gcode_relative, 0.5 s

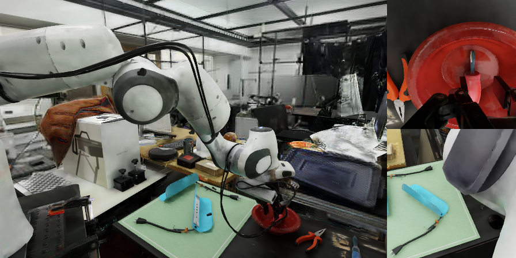R 763 -143 59, 21 -4 -98, -6 100 -5, 38. Camera 146 -540 552, 55 80 -23, 82 -57 -2

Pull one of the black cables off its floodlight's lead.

G91 G1 X-54.9 Y43.1 Z30.9 A2.2 B2.0 C-10.8 S38.3
